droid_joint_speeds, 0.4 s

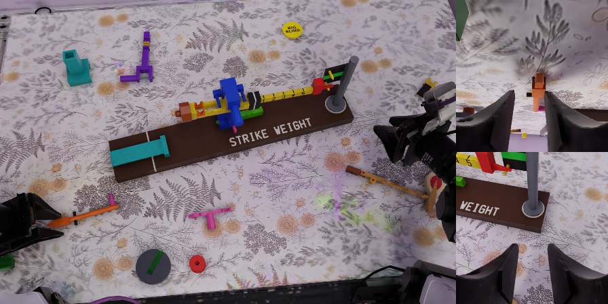R joints -20 57 17 21 -44 -13, 303 -297 127, 88 42 -23, 43 -90 0, 34. L joints 32 85 42 -55 13 -70, 188 345 26, 3 -25 -97, 97 23 -3, 31. Camera -47 19 813, 42 -2 -91, -7 -100 -1

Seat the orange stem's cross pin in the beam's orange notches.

[0.00, 0.00, 0.00, 0.00, -0.01, 0.00, 0.61, -0.02, 0.04, -0.04, 0.08, 0.00, -0.02, 0.62]
